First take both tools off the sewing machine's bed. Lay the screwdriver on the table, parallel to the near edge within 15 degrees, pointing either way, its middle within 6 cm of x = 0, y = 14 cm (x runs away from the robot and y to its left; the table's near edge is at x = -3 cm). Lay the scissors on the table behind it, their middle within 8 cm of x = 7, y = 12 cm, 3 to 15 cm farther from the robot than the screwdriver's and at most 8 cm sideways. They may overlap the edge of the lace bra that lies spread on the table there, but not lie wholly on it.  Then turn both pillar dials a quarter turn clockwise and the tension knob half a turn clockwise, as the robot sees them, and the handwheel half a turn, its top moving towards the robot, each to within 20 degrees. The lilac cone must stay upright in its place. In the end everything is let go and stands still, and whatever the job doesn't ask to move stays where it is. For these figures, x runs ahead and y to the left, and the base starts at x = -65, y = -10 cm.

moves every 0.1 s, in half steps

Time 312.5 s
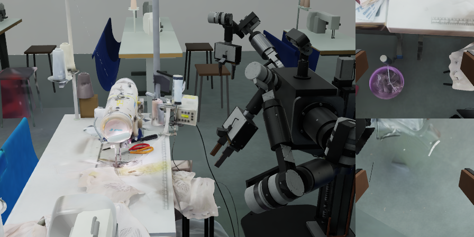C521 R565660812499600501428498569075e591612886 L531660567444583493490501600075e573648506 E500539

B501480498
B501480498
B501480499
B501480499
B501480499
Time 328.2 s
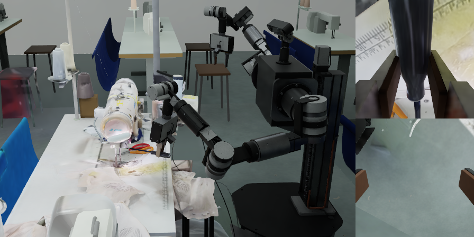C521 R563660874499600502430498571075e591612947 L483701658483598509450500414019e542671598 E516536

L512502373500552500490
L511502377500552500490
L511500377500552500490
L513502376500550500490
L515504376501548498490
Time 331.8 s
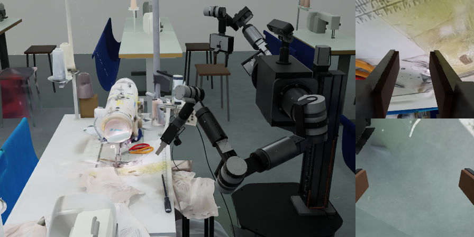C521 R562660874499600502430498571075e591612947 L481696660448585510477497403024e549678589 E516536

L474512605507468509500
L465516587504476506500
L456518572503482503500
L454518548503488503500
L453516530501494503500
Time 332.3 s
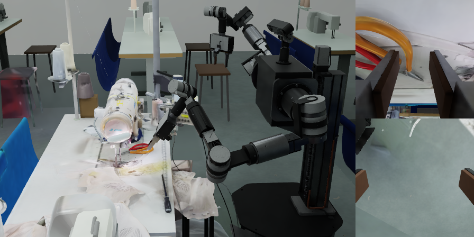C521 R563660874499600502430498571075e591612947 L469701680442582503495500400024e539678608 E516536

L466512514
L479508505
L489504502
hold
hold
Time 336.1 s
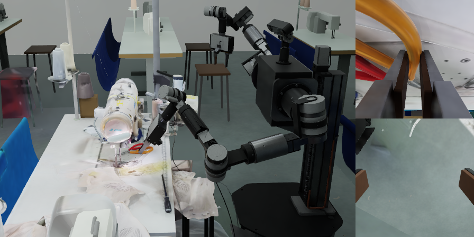C521 R563660875499600502430498571075e591612947 L460707681443582499500500400008e537679613 E516536

L506490500
L520480498
L533472497
L551470488500498500493
L566470480500494500493
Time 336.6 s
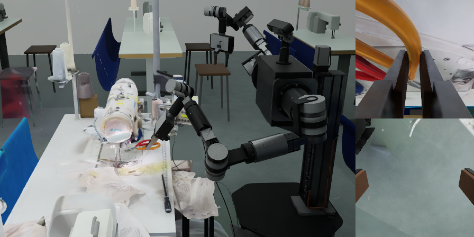C521 R563660875499600502430498571075e591612947 L470701679443582498502499400008e537677611 E516536

L561476458501478503493
L554482436501466503493
L538490414500448500493
L524494394500432500493
L515496389499430502493
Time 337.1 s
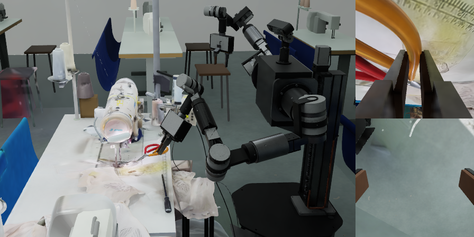C521 R563660875499600502430498571075e591612947 L482698656450582472549500413008e539676607 E516536

L507500386499426502493
L501504386500426500493e503506499
L496506389500426500493e501504496
L492514400500434500493
L489514409500442500493
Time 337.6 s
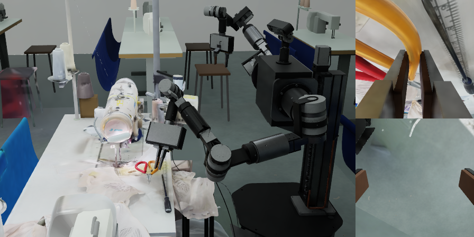C521 R563660875499600502430498571075e591612947 L482700626479582446593500464008e539675605 E516536

L492520432500458500493
L494526451500474500493
L496526469500486500493e507494481
L498524482e507492479
L498514487500500500514
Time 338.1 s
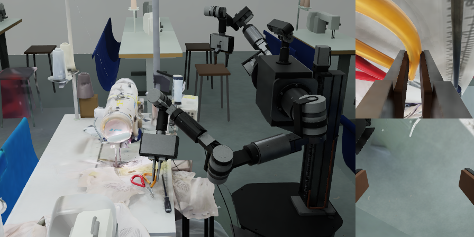C521 R563660875499600502430498571075e591612947 L480706615489582443598500481012e541675602 E516536

L498512493500500500511
L501506498
hold
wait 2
L499494502
L501486504
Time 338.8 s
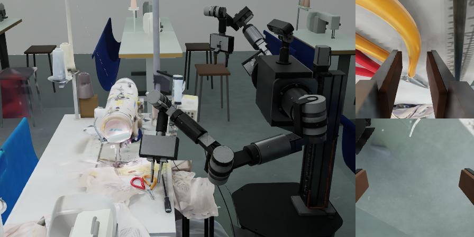C521 R563660875499600502430498571075e591612947 L480706615489582443598500482019e541675601 E516536

L502474513500506500500
L503464522498514499500
L503458533494530498500
L503456541491546497500
L505458548487560495500
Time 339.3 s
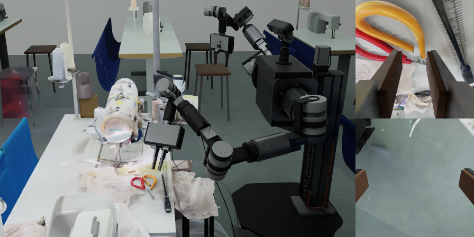C521 R563660875499600502430498571075e591612947 L481696624474579444589496454019e540670601 E516536

L507460553487572495500
L506462555487576495500
L506464555484574497500
L505468561481572500505
L503474566480572502505
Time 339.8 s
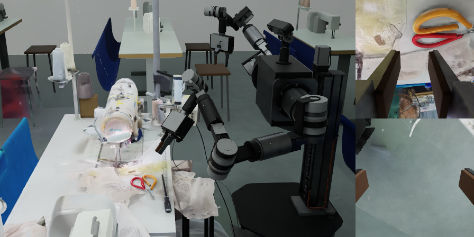C521 R563660875499600502430498571075e591612947 L482687641442573464535482408023e543665594 E516536

L501482577477572507513
L500486580475570512511
L499490584475570512515
L498492586474570514513
L499496584483564513514e517528481
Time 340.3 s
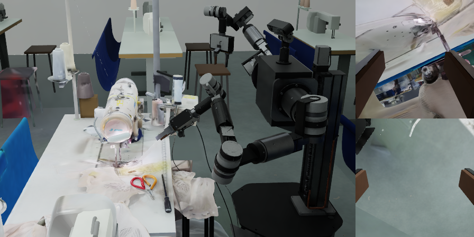C521 R563660875499600502430498571075e591612947 L482683665419559498473460412051e546666588 E516536

L498498580490556509510e517536482
L492504571511538499507
L489506562531522490505
L486508554550508479500
L481512549564494469500
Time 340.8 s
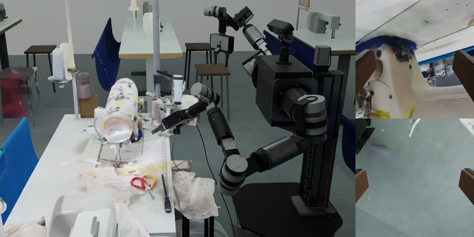C521 R563660875499600502430498571075e591612947 L479684684427558535450489414062e551678586 E516536

L481512550569492466500e514584520
L481514549569492466500e517592525
L481516550569490465500
L481514549567490466500
L481514549569492466500
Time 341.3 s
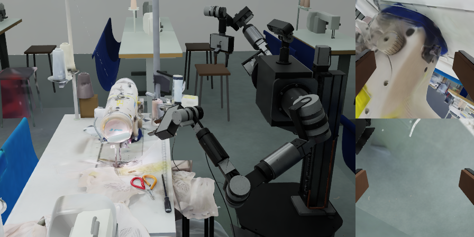C521 R563660875499600502430498571075e591612947 L473686698440545566465559428062e556701593 E516536

L483514549569492466500
L483514549569490466500
L481514549569492466500
L483514543559494470500
L488514536550494473500
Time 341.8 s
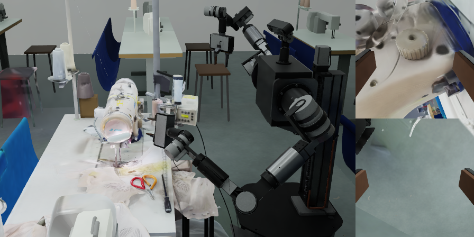C521 R563660875499600502430498571075e591612947 L468688711443515581493597477062e565723607 E516536

L493508525534496482500e526548553
L496508518520498490500e518532540
L497502508510498495500
hold
hold
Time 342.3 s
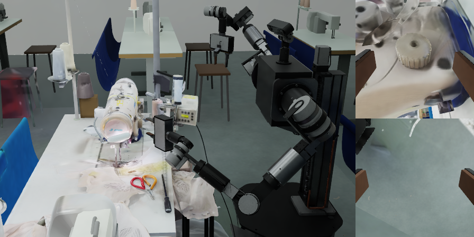C521 R563660875499600502430498571075e591612947 L467689714442508581501600491062e569729614 E516536

hold
L496500505
L495500509
L490500516
L484500522
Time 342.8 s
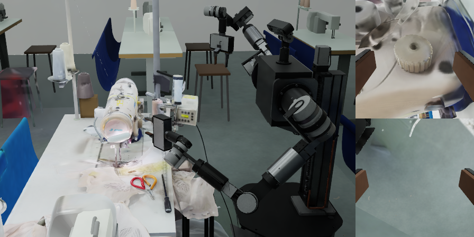C521 R563660875499600502430498571075e591612947 L465689716442508581501600491062e567729616 E516536

L479500529
L478500535
L481500530501502503500
L483500524
L488502517
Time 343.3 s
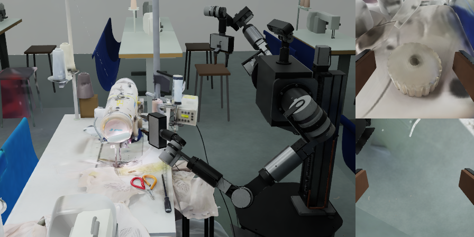C521 R563660875499600502430498571075e591612947 L460690724443507582500600491062e563727622 E516536

L494500513
L498500506500500500475
L500500500500500500475
L500500500500500500491
L500500500500500500495
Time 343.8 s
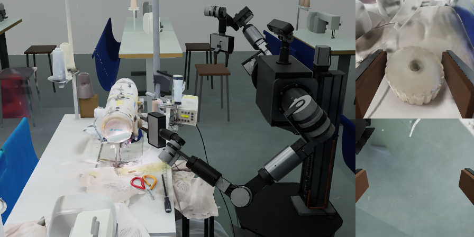C521 R563660875499600502430498571075e591612947 L459690725443507582500600491043e562726623 E516536

L500500500500500500495
L500500500500500500495
L500500500500500500505
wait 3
L500500500487500500500
L500502500475500498500
L498498499466500499500
L499498497462500500500
L499500497462500500500
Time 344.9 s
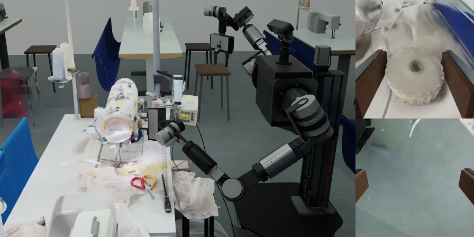C521 R563660875499600502430498571075e591612947 L459691725443530577502593464043e552714618 E516536

L498498499462500500500
L498496499464500500500
L499498497465500498500
L499498497463500498500
L498498499462500500500
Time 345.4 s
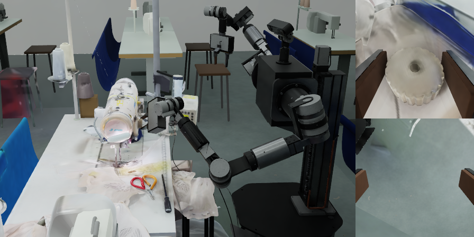C521 R563660875499600502430498571075e591612947 L459691724444557561503574433043e540694620 E516536

L498496499462500500500
L498498499462500500500
L498498499464500500500
L498496499464500500500
L498496499462500500500
